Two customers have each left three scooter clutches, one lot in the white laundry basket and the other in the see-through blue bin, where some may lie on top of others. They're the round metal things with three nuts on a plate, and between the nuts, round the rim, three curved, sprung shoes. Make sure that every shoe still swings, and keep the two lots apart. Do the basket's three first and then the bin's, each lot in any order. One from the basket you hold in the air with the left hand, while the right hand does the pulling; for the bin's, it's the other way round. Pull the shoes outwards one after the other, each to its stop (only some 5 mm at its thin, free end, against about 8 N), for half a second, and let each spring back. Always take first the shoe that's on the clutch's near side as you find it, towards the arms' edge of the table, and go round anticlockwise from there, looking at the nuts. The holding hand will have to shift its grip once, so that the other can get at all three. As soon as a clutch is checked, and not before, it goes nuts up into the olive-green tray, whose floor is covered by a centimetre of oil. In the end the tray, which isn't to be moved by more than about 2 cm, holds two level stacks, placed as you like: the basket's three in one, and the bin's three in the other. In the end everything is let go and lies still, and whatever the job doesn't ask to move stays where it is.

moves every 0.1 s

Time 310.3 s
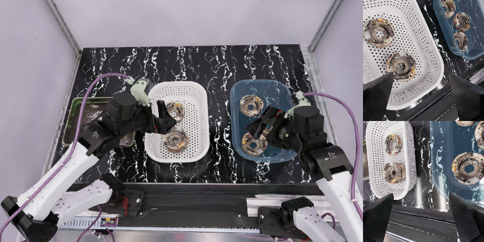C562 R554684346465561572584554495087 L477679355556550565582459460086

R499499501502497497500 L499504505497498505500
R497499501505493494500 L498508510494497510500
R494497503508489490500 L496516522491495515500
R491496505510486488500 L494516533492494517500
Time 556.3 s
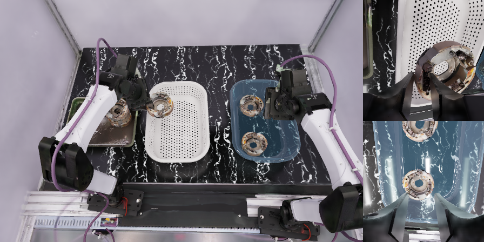C562 R568695367493585553600508499042 L460695379523588541593468517025

R513568472480497493500 L466494495502500496490
R513564471480498493500 L471493495503499497490
R512559472481498493500 L473492495503501497490
R512555472481498493500 L475494494502502496490
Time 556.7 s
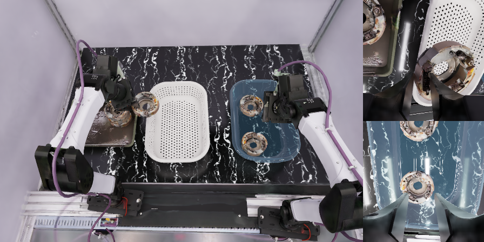C562 R568700368493585553600508500042 L447695380519588543592469523025

R512555471481498493500 L470496493501502496490
R513553469480498493500 L475497494501501496490
R513552468479498493500 L475497494502502496490
R513550468479498493500 L476496494502502495490
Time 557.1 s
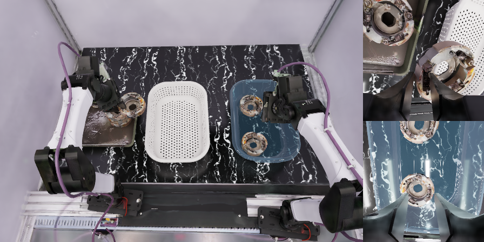C562 R568701369493584554600508500042 L434695379515589543591471528025

R513550467479498493500 L472495493502502495490
R513550467479498493500 L478495494502502495490
R513550466478498493500 L478496496502503496490
R512547468479499494500 L479497497502503495490
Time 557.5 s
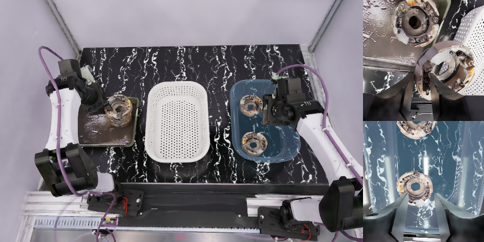C562 R569705367494586550600506501042 L422696377512589544590472533025

R510537472482499495500 L474497499502502494490
R507524478487500496500 L479497501501502494490
R505510486493500498500 L477501504502502495490
R502503493 L478502505503503495490
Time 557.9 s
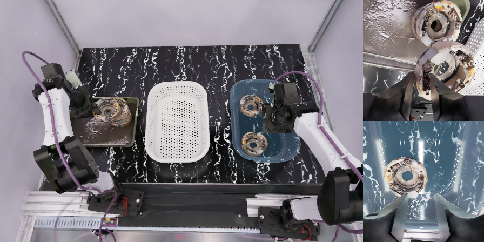C562 R571713361497592539600503501042 L411698375509590542589473537025

R501501497 L474504505503502495490
L479502506504502495490
L478505508504501496490
L478506510505501496490
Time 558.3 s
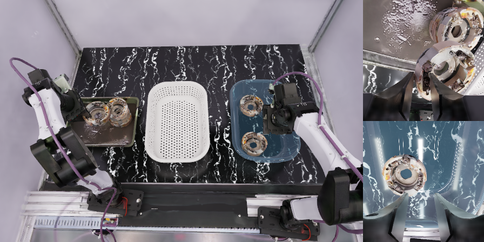C562 R571713360497593537600502501042 L400702374508591541588474541025

L477508510505500496490
L481507509505500496490
L485505509505500496490
L491503509505500496490
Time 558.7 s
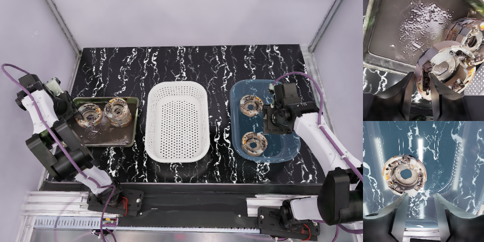C562 R571713360497593537600502501042 L392706374505591541586475544025

L494505508504500495490
L496505508504500495490
L498504507504501495490
L500503506504501495490
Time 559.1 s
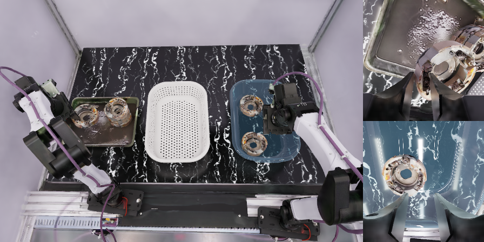C562 R571713360497593537600502501042 L387708375503591542585476546025

L503502505503501495490
L504503504503501494490
L503503504502500494490
L502504503502500494490
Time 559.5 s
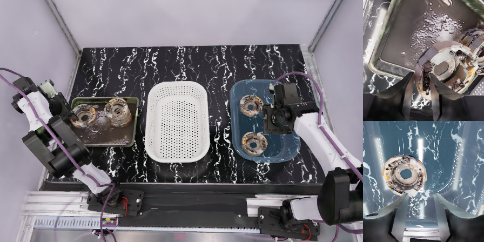C562 R571713360497593537600502501042 L385709375502591542585476548025

L504503503502500494490
L506501504502501494490
L508500504502501494490
L509500504502502494490
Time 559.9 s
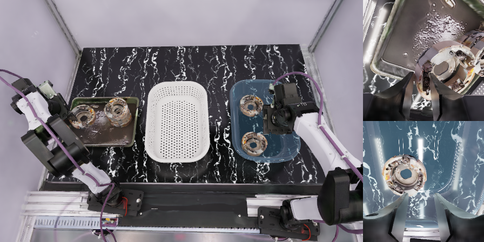C562 R571713360497593537600502501042 L384710375501591542584476548025

L509499504502502495490
L509499503502502495490
L508499503503502495490
L508499503502502495490
L507499502502501496490
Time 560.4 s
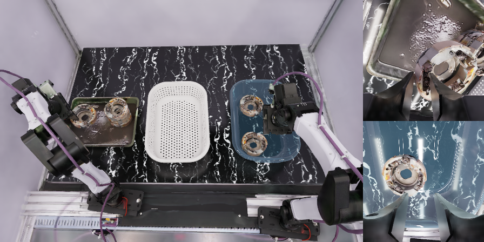C562 R571713360497593537600502501042 L385710376504590544584473547025

L504499501
L502499499
hold
hold
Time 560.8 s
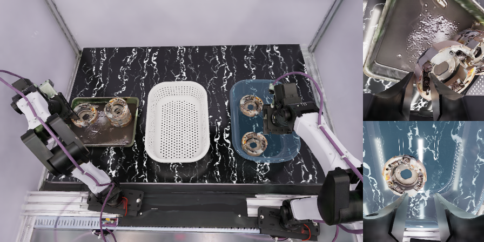C562 R571713361497593537600502501042 L386710376506589545584471546025

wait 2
L501503499
L501505500
L501518501
L501530501
L501542501
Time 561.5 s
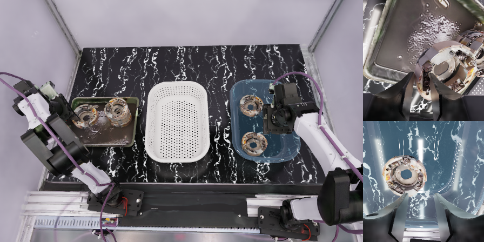C562 R571713361497593538600502501042 L386713376506589545584471546025

L501546501
L499538502
L497531504
L497524505503500502490
